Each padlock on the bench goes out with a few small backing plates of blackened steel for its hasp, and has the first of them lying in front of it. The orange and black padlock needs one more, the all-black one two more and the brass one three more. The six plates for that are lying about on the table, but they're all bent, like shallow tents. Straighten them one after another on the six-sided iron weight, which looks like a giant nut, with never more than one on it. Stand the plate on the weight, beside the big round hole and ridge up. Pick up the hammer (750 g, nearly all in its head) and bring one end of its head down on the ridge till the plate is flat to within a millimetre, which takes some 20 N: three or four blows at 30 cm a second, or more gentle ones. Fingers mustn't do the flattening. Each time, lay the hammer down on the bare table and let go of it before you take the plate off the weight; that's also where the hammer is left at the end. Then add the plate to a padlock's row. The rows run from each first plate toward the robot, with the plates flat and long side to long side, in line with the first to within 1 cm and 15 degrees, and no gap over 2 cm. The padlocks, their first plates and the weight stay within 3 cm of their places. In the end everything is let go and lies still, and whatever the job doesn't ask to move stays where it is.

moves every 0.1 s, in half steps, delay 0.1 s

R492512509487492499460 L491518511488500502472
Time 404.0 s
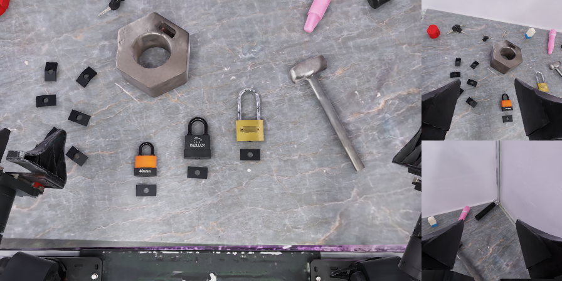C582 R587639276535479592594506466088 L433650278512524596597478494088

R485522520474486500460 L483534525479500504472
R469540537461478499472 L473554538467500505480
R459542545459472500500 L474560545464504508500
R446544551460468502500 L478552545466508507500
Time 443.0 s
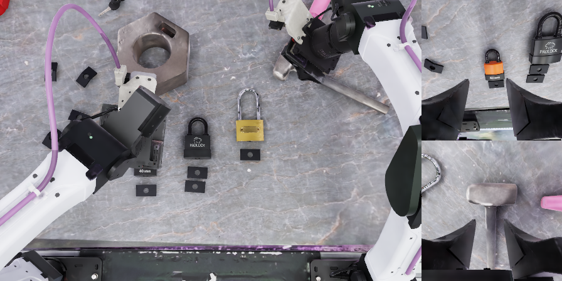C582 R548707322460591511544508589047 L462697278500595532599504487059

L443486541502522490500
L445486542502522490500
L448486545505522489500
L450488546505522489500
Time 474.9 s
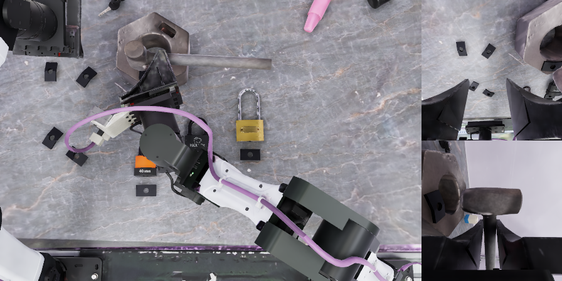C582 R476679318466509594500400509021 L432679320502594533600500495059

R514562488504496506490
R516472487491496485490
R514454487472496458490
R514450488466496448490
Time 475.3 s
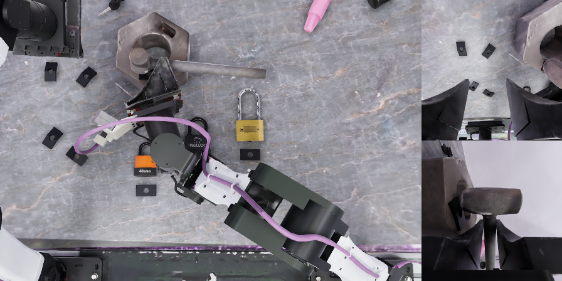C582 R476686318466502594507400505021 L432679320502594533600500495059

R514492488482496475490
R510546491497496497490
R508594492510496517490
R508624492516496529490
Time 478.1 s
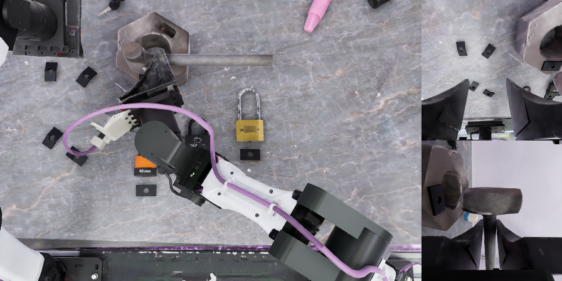C582 R476676316465518592491402515021 L432679320502594533600500495059

R504510500
R503512499
R502508501
hold
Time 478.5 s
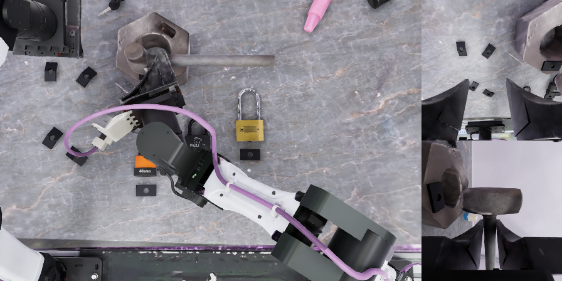C582 R477677316465518592491402516021 L432679320502594533600500495059

hold
hold
hold
R499504502
R499506502
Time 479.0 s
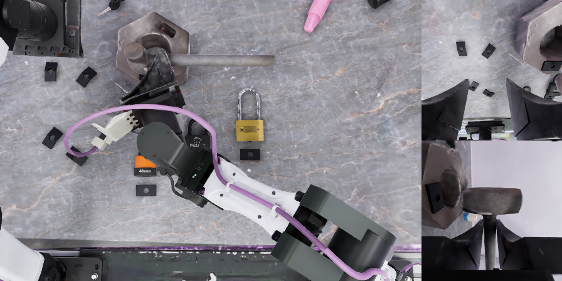C582 R477676316465517592492402515021 L432679320502594533600500495059

R499506502
R500508500
R524508504484504502490
R548510505469508506490
R575512508454510511490
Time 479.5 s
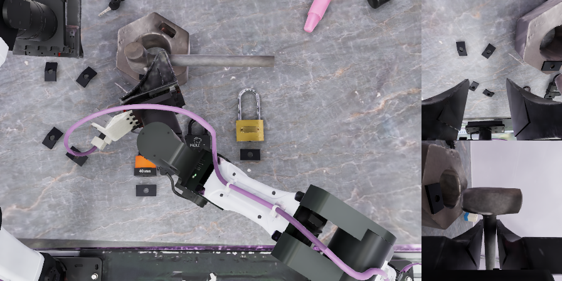C582 R477677316465519592493402517021 L432679320502594533600500495059

R597504511447512512490
R609498510445514516490
R607506505443514517490
R600524495439512515490
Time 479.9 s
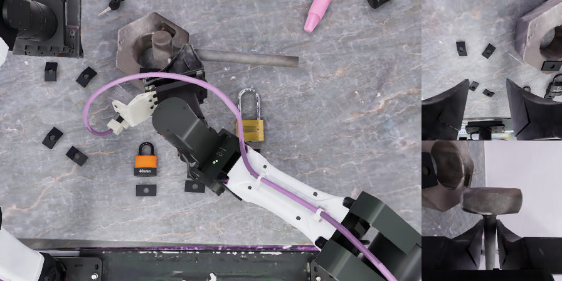C582 R490676320470535589503407537021 L432679320502594533600500495059

R594540488434510513490
R591546487432508512490
R591536487434508513490
R587520490438510517490 L513502499
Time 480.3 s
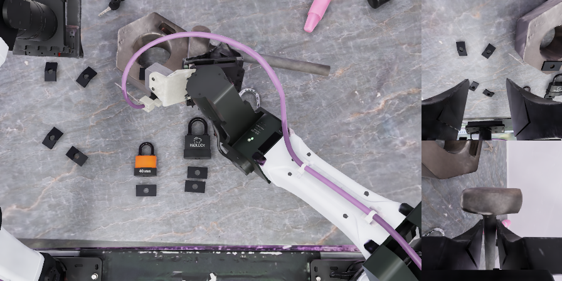C582 R506682321473556578512421561021 L432679320502594533600500495059

R583506490441510520490 L528504497
R578502490443508521490 L553508494
R575506487443508521490 L573510492
R573518481439506520490 L583514490
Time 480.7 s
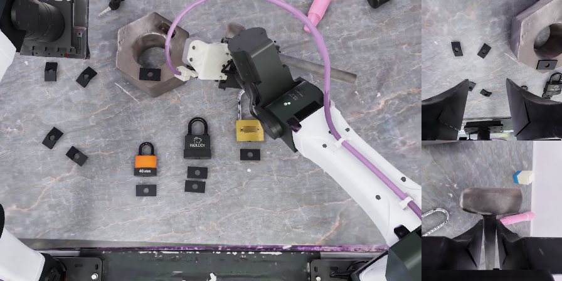C582 R520686323474572564524441577021 L437679319503594533600499493059

R570534474435506520490 L580518491499494502500
R567554470430504520490 L577522494499490502500
R563578466427504519490 L573526497499490502500
R555602458420502518490 L574530499499490502500
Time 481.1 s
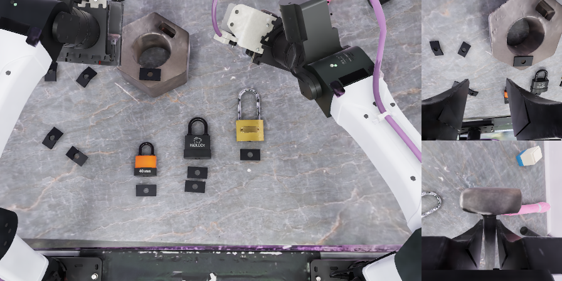C582 R533685327471579553536458583021 L451679316505594533600498491059

R551610448417502521490 L577536503498490504500
R541608441416502523490 L576544505498490504500
R529596438420502524490 L570546504498490504500
R513572434431498523490 L550542506498490504500
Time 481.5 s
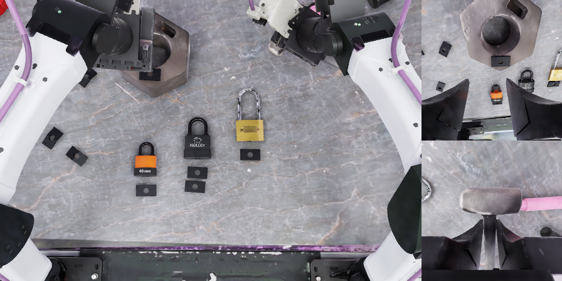C582 R544698330469589535544481588021 L464681314505594533600498491059

R500562430446494520490 L528548512500490504500
R492552423455492518490 L512552518500492504500
R487550425460490518490 L505556518500492504500
R489554425461490516490 L502564512498494506500
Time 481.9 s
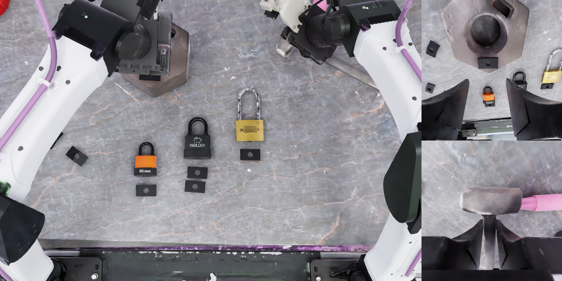C582 R548704331467591527547491588021 L469683314505594534600497493059

R493560425461492514490 L498568506496494505500
R496562422460492513490 L498562506495496507500
R495564420460492513490 L498558506498496506500
R493564421460492513490 L497556507498496506500
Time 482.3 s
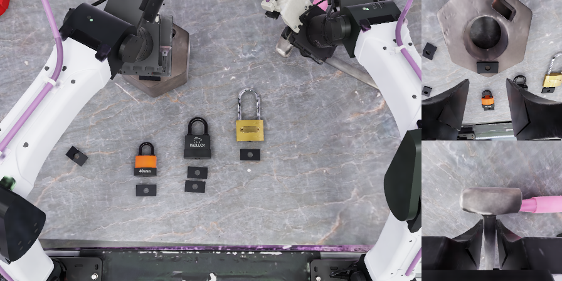C582 R548706332466590527547491588021 L469687315505594534600497493059

R491564420460492513490 L496558505498496506500
R491564420460490513490 L496556505498496506500
R489558419460490513490 L496550505498496506500
R489552419460492513490 L496544505498496506500
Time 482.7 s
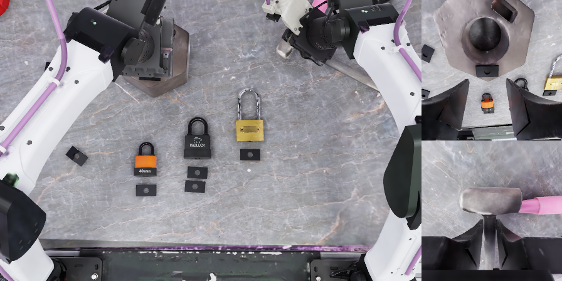C582 R549709332466590527547491588021 L470690315505594535600497494059

R489548419460492513490 L497540503495496507500
R487544418460492513490 L495540502495496507500
R487544418460492513490 L495540502495496507500
R488546416460492513490 L495538502495496507500
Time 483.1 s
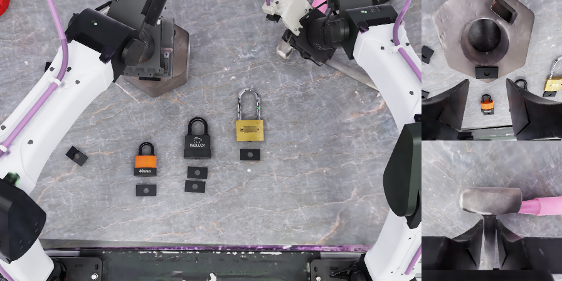C582 R549709332466590527547491588021 L470690315505594535600497494059

R489542419460492513490 L496536500495496507500
R490534422463494510490 L496526498
R490518432468496508490 L496512498
R491504444475496507490
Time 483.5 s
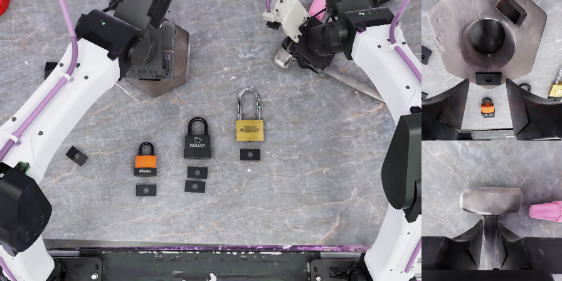C582 R549714328462591519545500589021 L469695315501595532600500496059

R495502452479498504490 L502496501
R498500460482498501490 L503496499
R500500470487500499490 L503496499
R501500478490500498490 L501496498
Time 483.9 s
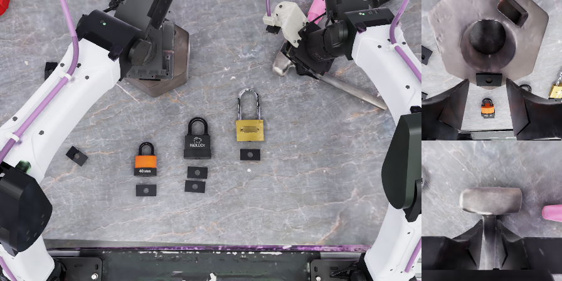C582 R548715324460591513544507590021 L469695316501594533600500496059

R502498486494500498490
R502498486
R501498487
R502498490
R502498490
R504498491
R504498491
R504498491
R503498493
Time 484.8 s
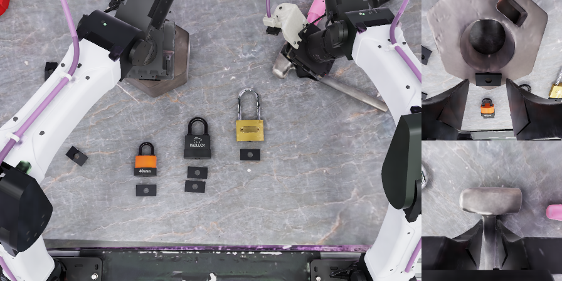C582 R548715323459591512544508590021 L469695315501594533600500496059

R503500497
hold
R503500503
R503500503
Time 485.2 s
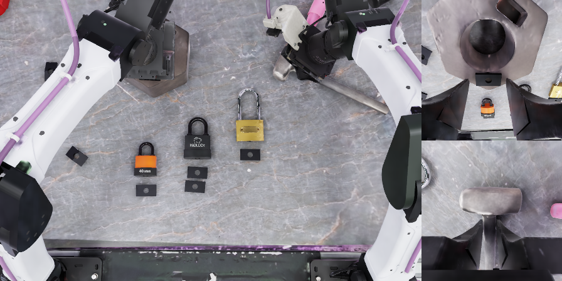C582 R548715322460591510544510589021 L469695315501594533600500496059

R502500505
R502500505
R502500505
R502500505
R503500503
R502500505
R502500505503500499527
R503500503503500499527
R503500503503500499525
R502506501
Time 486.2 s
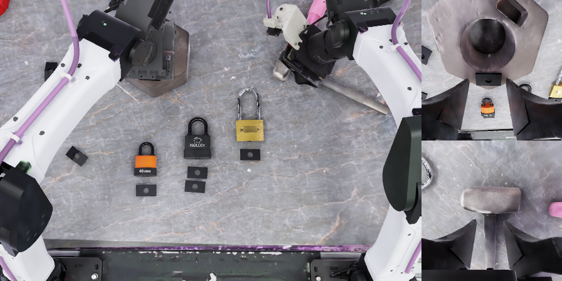C582 R548713322459591511544509590046 L469695315501595533600500496059

R503516499
R501520498
R503518499
R503490497 L502502501501500498494
R503462497 L502506501501500498494
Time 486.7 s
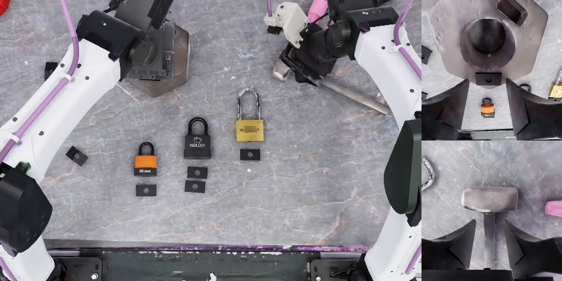C582 R548712322459591512544508590047 L469695315501594533600500496059

R502462496 L502508501501502498474
R501464503 L501508503501502498478
R500472504 L504504506503500499485
R500476504 L504502506503500499492
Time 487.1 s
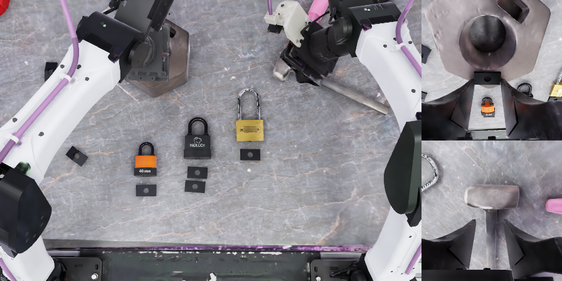C582 R548710321460591510544510589047 L469696314501595532600500496042

R499476506 L504502506503500499492
R501476509 L504502506503500499492
R501478509 L506480501
R501484507 L507458494
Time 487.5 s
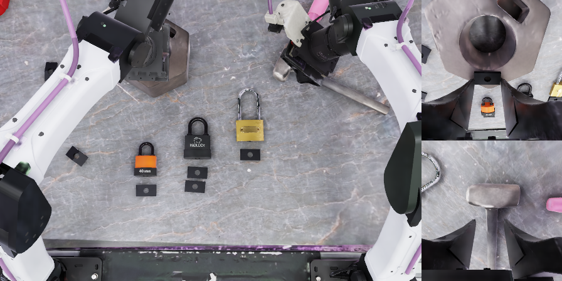C582 R548709321460591509544510589047 L469696314501595532600500496042

R501490503 L514442473
R501494503 L522426455
L530428435
L531442422
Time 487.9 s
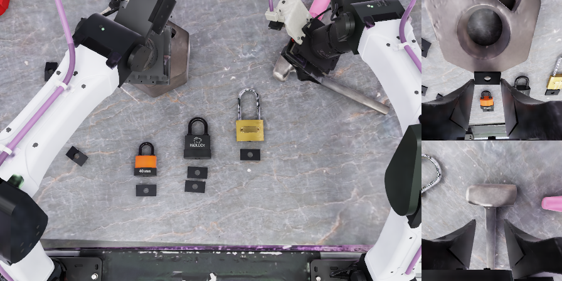C582 R548708322460591510544509589047 L471690311503595533600499494042

L526468415
L518490408495494507490
L515504409495494507490
L518506412497492507490
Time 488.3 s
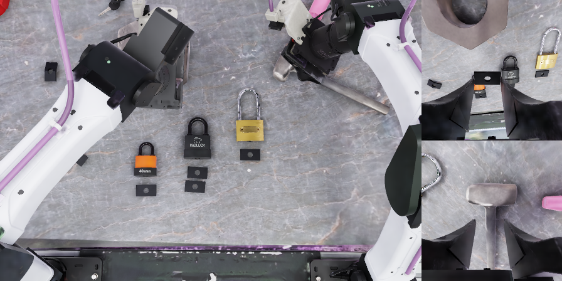C582 R548708322460591510544509589047 L477683298505594534600497491042

L519506415498492506490
L520504417500492504490
L520510417500490504490
L518512418499490506490
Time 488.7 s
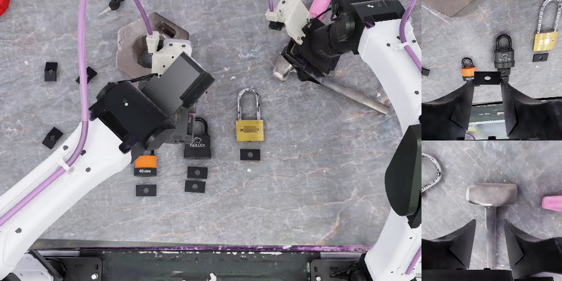C582 R548708322460591510544509589047 L482683284505594533600498490042

L520514419500490504490
L519518421499490506490
L515522419501490507490
L516522422502490505490
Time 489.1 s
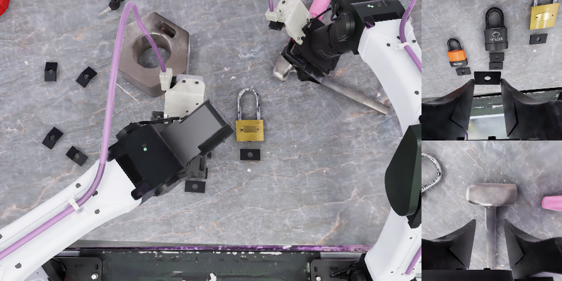C582 R548708322460591510544509589047 L487685270505594532599498490042

L515530424502490505490
L516536428502488505490
L514550443505488504490
L513564454505488504490
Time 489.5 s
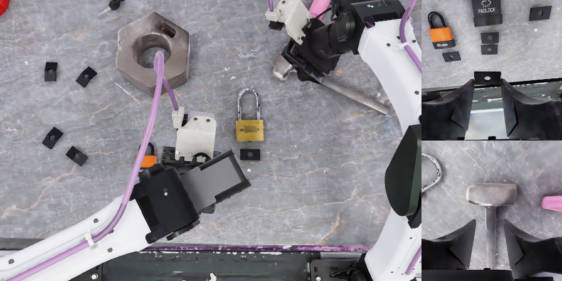C582 R548708322460591510544509589047 L490689256504595531599499489042

L507578475506490502490
L505580493506490502490
L506568507506492501490
L507562514506492502490
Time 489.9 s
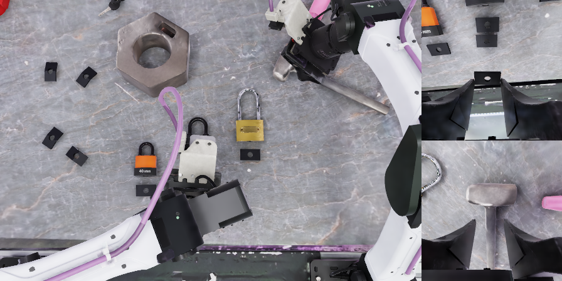C582 R548708322460591510544509589047 L491699250503595531600499491042

L506558516506494502490
L503558514505496504490
L499554513504496506490
L499546513503496508490
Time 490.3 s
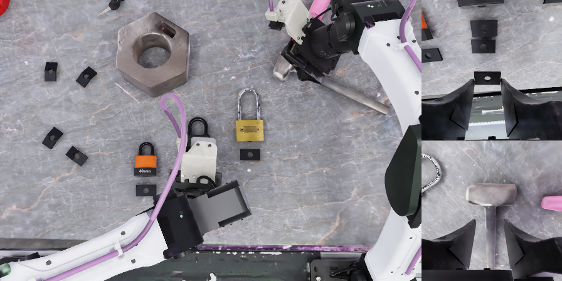C582 R548707322460591511544509589047 L492704250505595532600497492042

L497538512503498508490
L494538513503498508490
L490538513503498508490
L490540513502498510490
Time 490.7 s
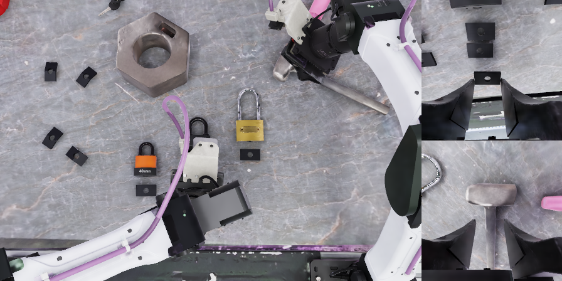C582 R548707322460591511544509589047 L493708251506594532600496492042

L489540515502496510490
L487534514502496512490
L486528513502496512490
L484524511502498512490
